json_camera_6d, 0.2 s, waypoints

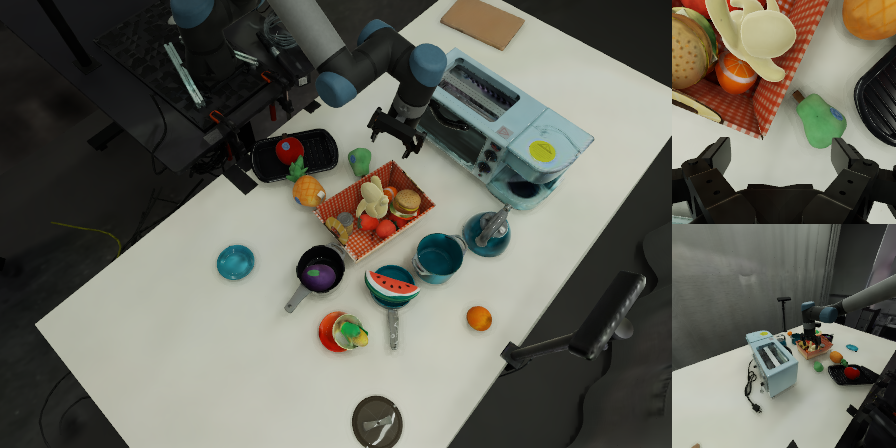R 139 -201 1116, -17 44 89, -87 -49 8, 82. Camera 1066, 0 -45 -89
{"arm": {"position": [0.139, -0.201, 1.116], "rotation": [-0.474, 0.752, -0.458, -0.865, -0.495, 0.082], "gripper": 0.082}}

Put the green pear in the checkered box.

{"arm": {"position": [0.110, -0.253, 1.137], "rotation": [0.003, 0.890, -0.457, -0.971, -0.108, -0.215], "gripper": 0.082}}
